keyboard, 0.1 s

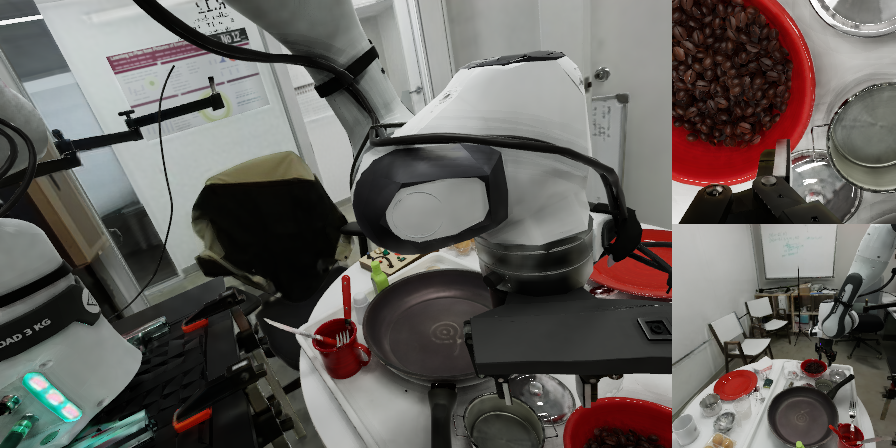R 131 353 264, 3 100 1, -96 2 28, 64. Camera 498, -10 35 93, 96 28 0

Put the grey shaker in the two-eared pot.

> d9 w11 q2
